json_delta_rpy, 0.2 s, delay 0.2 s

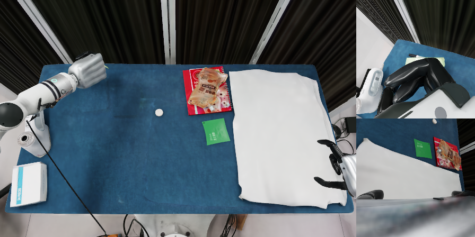R 329 -402 203, 39 63 -68, 85 4 53, 100, tips -30 73 137, -36 156 139, -42 82 97, -58 80 89, -63 82 58. L 619 297 218, 50 49 -71, 43 -85 -28, 21, tips 7 94 118, 23 112 142, 29 81 92, 42 78 76, 60 72 74. Camera 190 -3 854, 38 0 -93, 1 -100 0

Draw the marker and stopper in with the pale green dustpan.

{"left": {"position": {"x": 12.0, "y": 18.3, "z": -6.8}, "rotation": {"roll": 0.4, "pitch": -1.5, "yaw": 3.8}, "grip": 0.00}}
